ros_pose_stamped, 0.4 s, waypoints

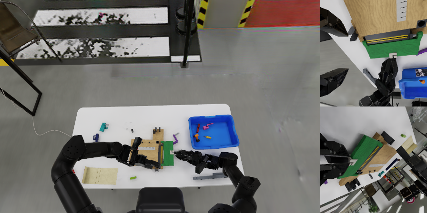R 418 -116 42, 32 89 -33, 71 1 71, 15. L 317 23 103, -15 -72 -68, -11 -67 73, 76. Camera 55 -30 1339, 49 2 -87, 1 -100 -2
right_pose: {position: {x: 0.4179, y: -0.1156, z: 0.0423}, orientation: {x: -0.416, y: -0.703, z: -0.566, w: 0.108}}
right_gripper: {position: 0.0151}
left_pose: {position: {x: 0.3167, y: 0.0235, z: 0.1028}, orientation: {x: 0.912, y: -0.080, z: -0.050, w: 0.398}}
left_gripper: {position: 0.0759}

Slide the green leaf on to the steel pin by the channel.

right_pose: {position: {x: 0.4174, y: -0.1166, z: 0.0420}, orientation: {x: -0.416, y: -0.703, z: -0.566, w: 0.109}}
right_gripper: {position: 0.0000}
left_pose: {position: {x: 0.3169, y: 0.0234, z: 0.1029}, orientation: {x: 0.912, y: -0.079, z: -0.050, w: 0.398}}
left_gripper: {position: 0.0762}
